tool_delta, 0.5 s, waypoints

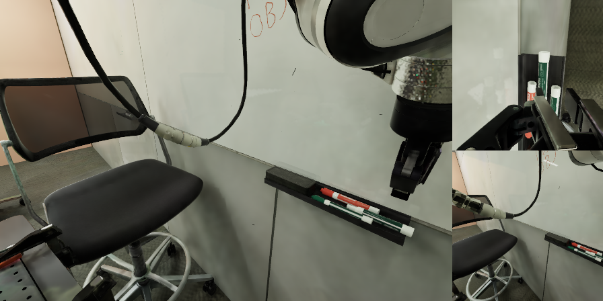R 293 181 283, 25 94 24, -68 35 -64, 30. Camera 306, 0 38 93, 100 1 0

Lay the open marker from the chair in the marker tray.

done
